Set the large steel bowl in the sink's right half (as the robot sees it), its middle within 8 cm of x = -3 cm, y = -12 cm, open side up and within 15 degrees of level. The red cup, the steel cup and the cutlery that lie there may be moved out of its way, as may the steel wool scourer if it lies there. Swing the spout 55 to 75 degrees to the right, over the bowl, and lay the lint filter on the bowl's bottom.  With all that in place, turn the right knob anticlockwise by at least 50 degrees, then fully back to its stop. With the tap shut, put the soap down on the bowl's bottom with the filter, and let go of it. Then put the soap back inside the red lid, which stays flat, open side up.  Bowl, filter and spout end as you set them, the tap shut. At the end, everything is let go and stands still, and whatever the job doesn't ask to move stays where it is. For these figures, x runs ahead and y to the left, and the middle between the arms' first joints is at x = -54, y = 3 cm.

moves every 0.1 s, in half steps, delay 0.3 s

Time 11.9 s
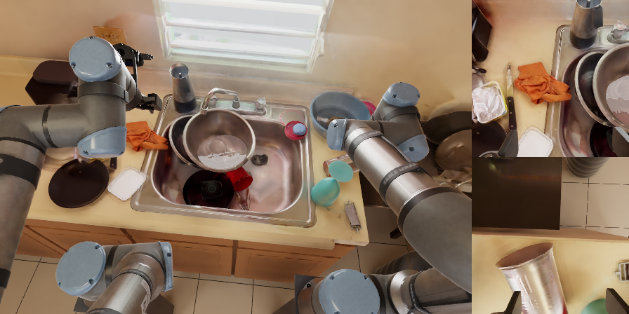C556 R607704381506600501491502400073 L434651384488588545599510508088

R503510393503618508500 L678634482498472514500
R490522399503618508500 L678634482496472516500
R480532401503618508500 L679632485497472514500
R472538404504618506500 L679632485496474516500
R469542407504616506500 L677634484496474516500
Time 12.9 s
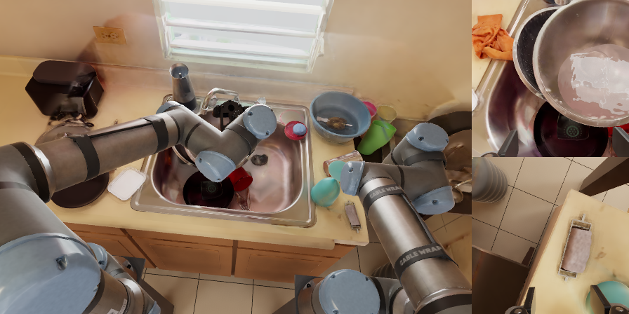C556 R607706350500600502404501473056 L487691380463587533591525534088

R497506492500510500500 L627660511498482510500
R498504495 L595668528499488508500
R499504497 L568672541498492504500
R499502497 L544650542
L528626537
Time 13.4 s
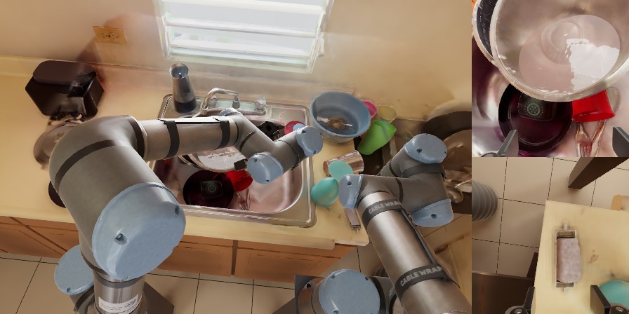C556 R605708346500600503400500493056 L511712379454585527584532544088

L517586526
L508552516
L504528510
L502514505
L501508503
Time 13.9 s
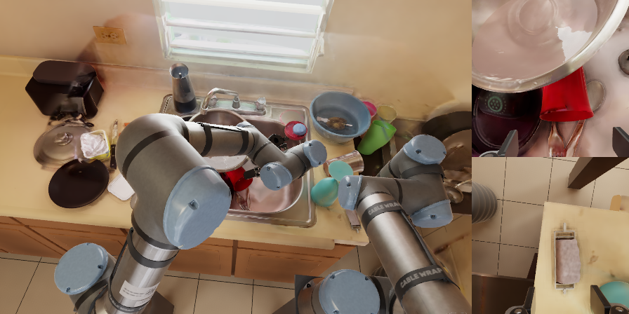C556 R605709346500600503400500494056 L518733384452584525582533546088

L501504503
hold
hold
hold
hold
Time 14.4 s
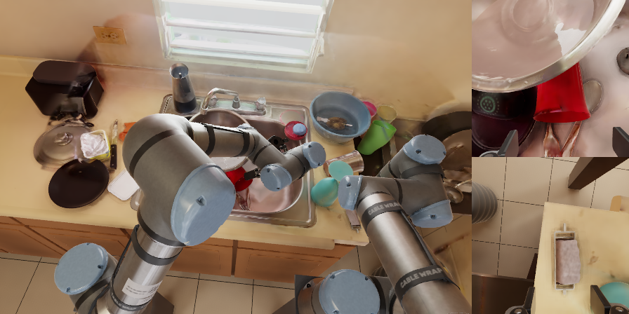C556 R605709346500600503400500493056 L518735385452584525582533546088

hold
L491514505
L485528509
L474550517
L463570522
L458576524
L457578526
L458574524
L459570522
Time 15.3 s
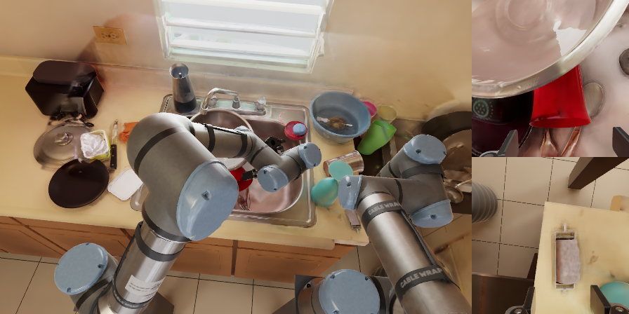C556 R605709346500600503400500493056 L515742388453584525583532546088

L459568520
L460566518
L463562515
L466556514
L474542511
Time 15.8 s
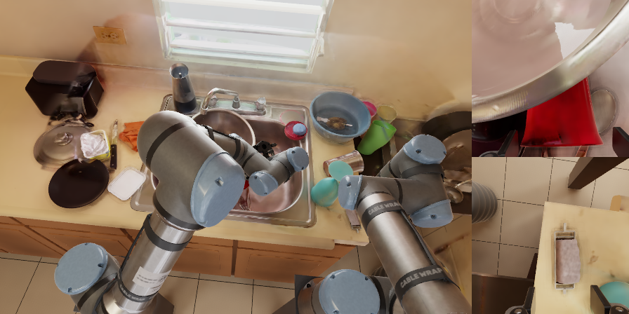C556 R605709346500600503400500493056 L510752391453584525583532546088

L483528506
L488516502499500502460
L494508500499500502460
L494504500499500502460
L496502498
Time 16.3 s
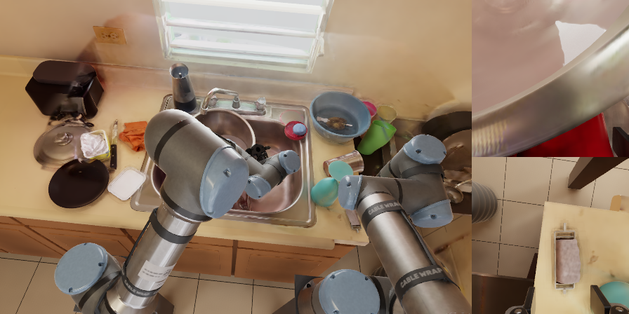C556 R605709346500600503400500493056 L506759393453584525583533546088

L496502498500500500460
L498500499500500500460
L498500499500500500460
hold
hold
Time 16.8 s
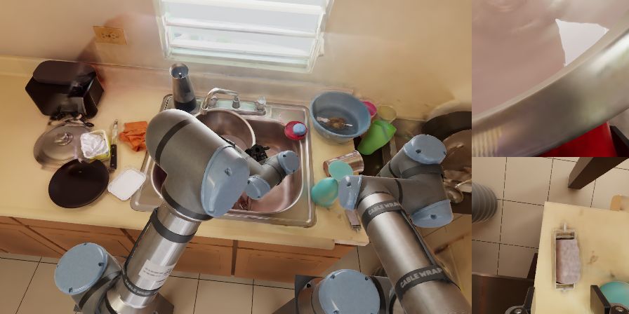C556 R605709346500600503400500493056 L505759393452584525582533546081

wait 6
L513492488
L529486477
L543476464
L560468453
L568452439507500488490
L573440426514500477490
L577426413521500465490
L575416401524500456490
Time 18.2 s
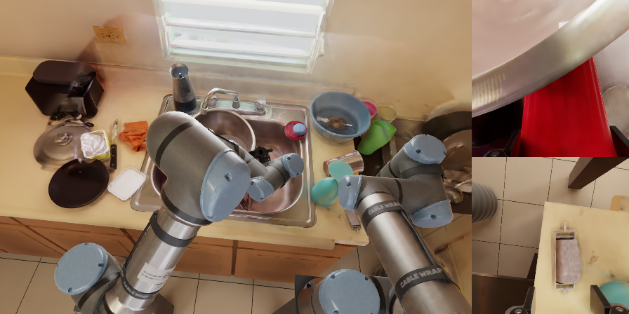C556 R605709346500600503400500493056 L510757389452584525582533546081

L564402401525500454490
L552392405525500454490
L521366416519500464490
L494344424512500475490
L465326438508500486490
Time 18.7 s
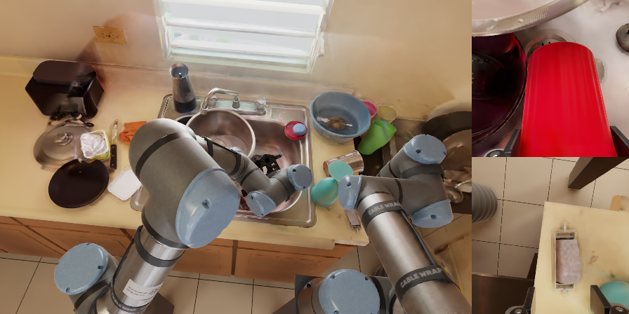C556 R605709346500600503400500493056 L520746375468588534586512549081

L441316450503500493490
L414328467
L395342483
L359372512
L332398535
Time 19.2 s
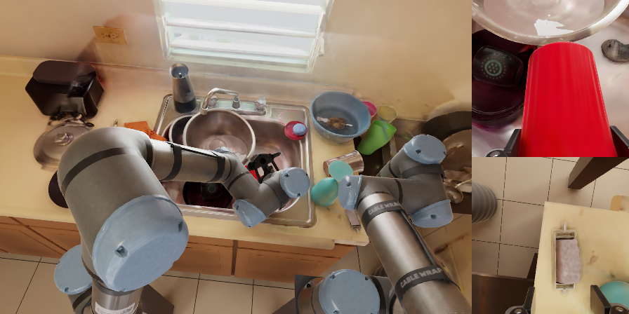C556 R605709346500600503400500493056 L518724366477589539587501549081

L302432562
L279458580
L265476594
L256488601
L254492609
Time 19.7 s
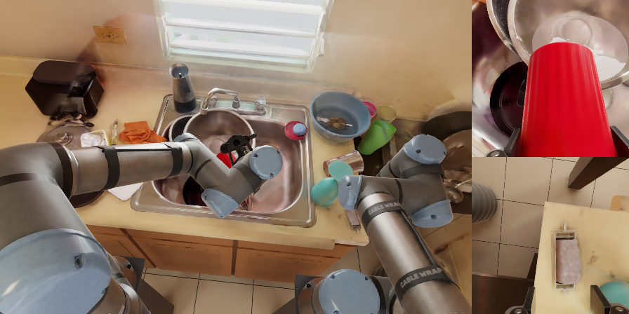C556 R605709346500600503400500493056 L496706369477589539587501549081

L255496614
L263496626
L271496638
L284496654
L295496669
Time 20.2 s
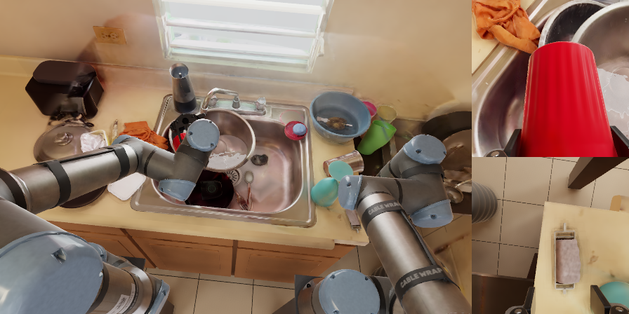C556 R605709346500600503400500493056 L456704387477590538587501549081

L309496688
L322494704
L332496716
L337496725
L347502721
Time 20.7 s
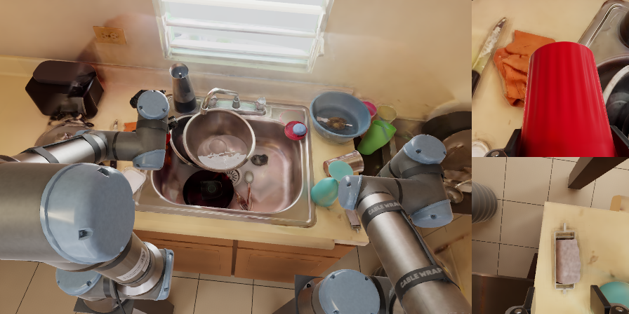C556 R605709346500600503400500493056 L425704411477590538587501549081

L357508714
L384536677
L408560646
L435588607
L454606581
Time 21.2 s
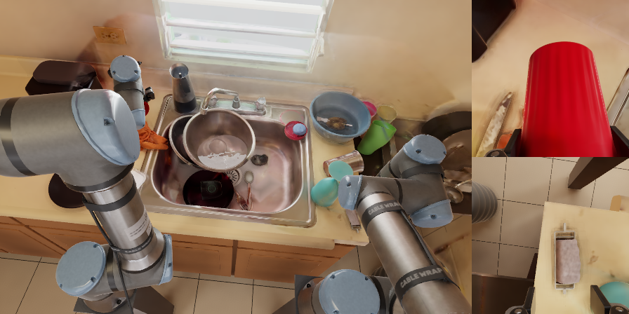C556 R605709346500600503400500493056 L402705444477589539587501549081

L471600555
L483588536
L491560522
L495536513
L499516508
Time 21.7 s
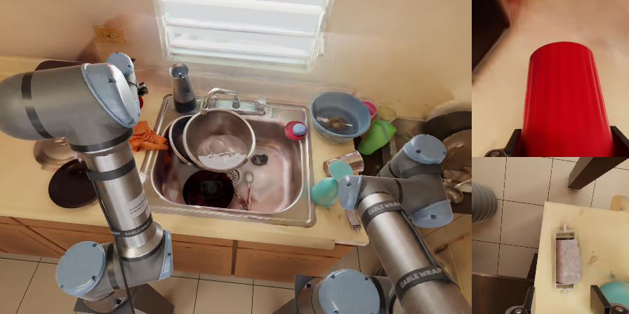C556 R605709346500600503400500493056 L394719457478590538587501549081

L500506506
L500500504
L501496503
L502496501
L501496498
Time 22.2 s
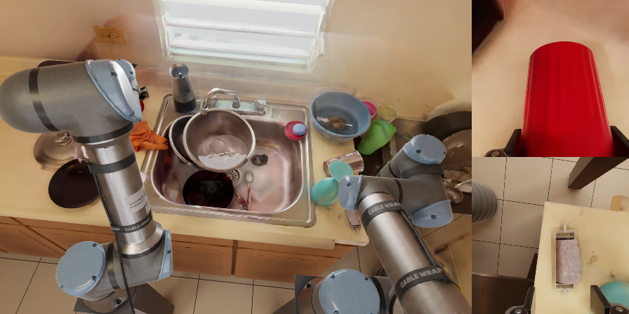C556 R605709346500600503400500493056 L393724458478589539587501549081

L501496498
L501496498500500500514
L501496498500500500507
L500496500500500500507
L500498500500500500507
L500500500500500500507
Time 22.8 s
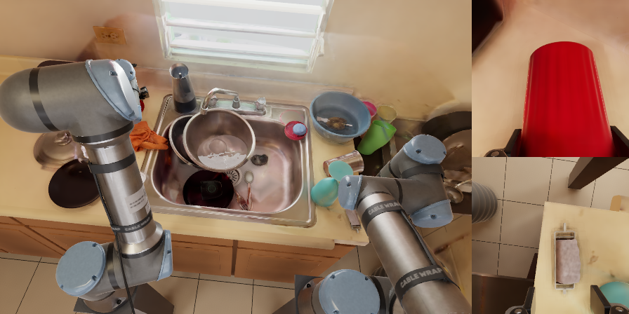C556 R605709346500600503400500493056 L394724459478589539587500549081

hold
hold
hold
hold
hold
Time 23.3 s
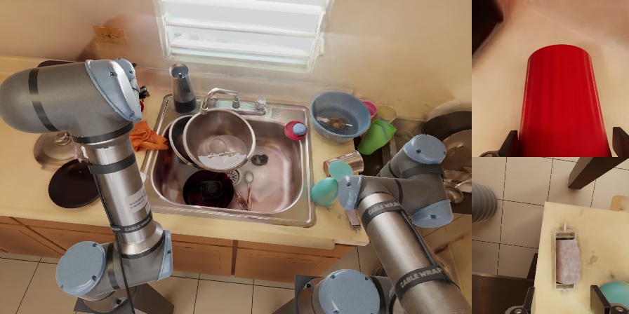C556 R605709346500600503400500493056 L394723459478589539587500549088

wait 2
L505484493
L509466484
L517430470
L524400456
L535382436
L541374420
L555376391
L566380365
L580396347
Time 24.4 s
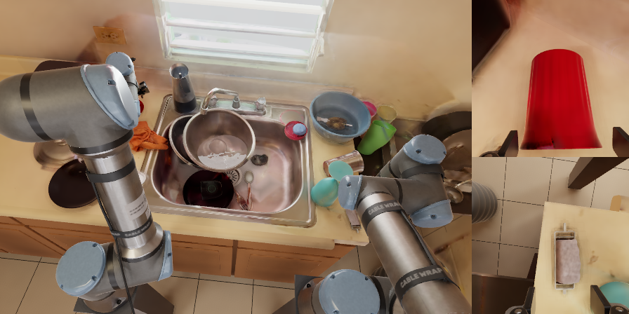C556 R605709346500600503400500493056 L397711453478589539587500549088

L591410336
L607438334510488487500
L617460336520478473500
L632490340527466459460
L643514345536460450460
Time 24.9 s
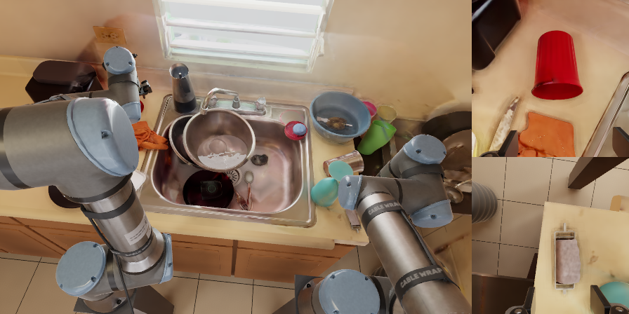C556 R605709346500600503400500493056 L407696435478589539587500549088

L651532348538454444460
L656544350541452441490
L659550349542452439467
L661552350543452438482
L661554350543452438500
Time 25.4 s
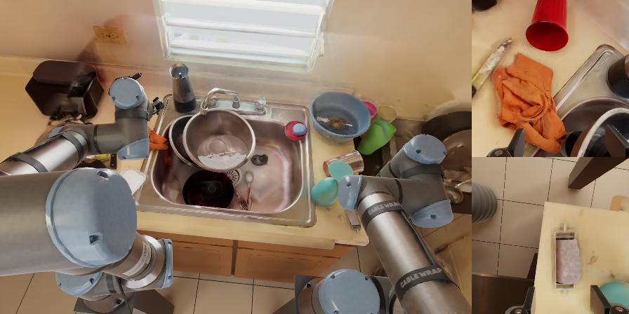C556 R605709346500600503400500493056 L429695409489585551573472563062

L659552349543452438500
L657562363539454442500
L658570379535458447500
L650584412525470460500
L647598441517482474500
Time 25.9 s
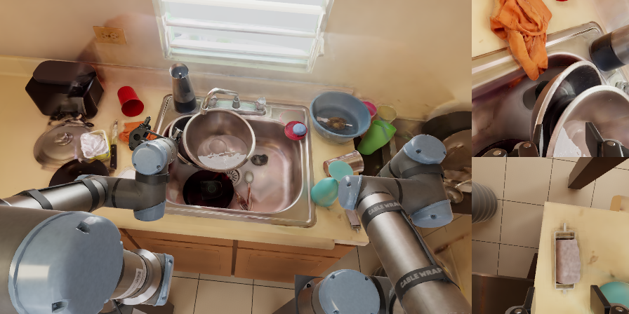C556 R605709346500600503400500493056 L451703390499575566545442567044

L622592466511490485500
L601580485506496491500
L568558493
L542536498
L522520498
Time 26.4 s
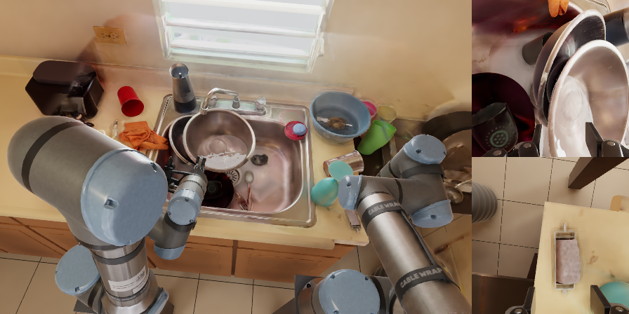C556 R605709346500600503400500493056 L473715378502566575523427564044

L511510500
L504504500
hold
hold
hold
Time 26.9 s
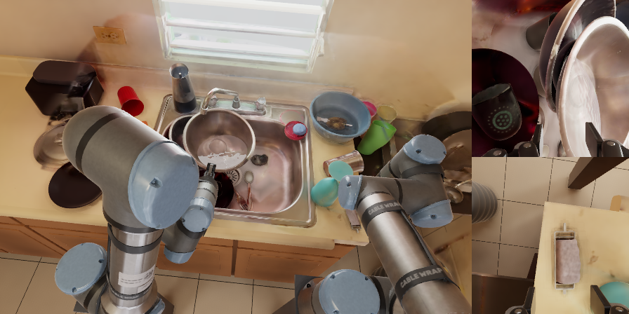C556 R605709346500600503400500493056 L480721377503566575522426564044

hold
L500510515
L501522529
L500536548
L501548561
L501554565
L501556565
L501552561
